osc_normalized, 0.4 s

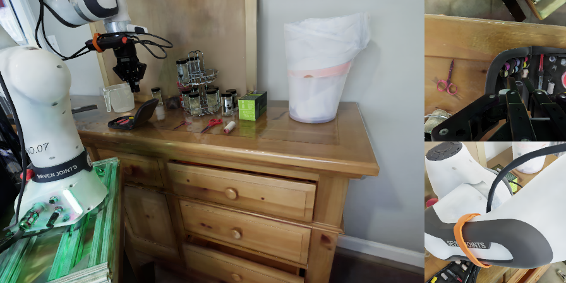R 208 301 166, 1 -2 -100, -79 62 -2, 11. Camera 219 -593 335, 25 86 -44, 94 -33 -10

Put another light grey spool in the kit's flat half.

[-0.187, 0.385, -0.398, 0.005, -0.005, -0.008, 1.00]
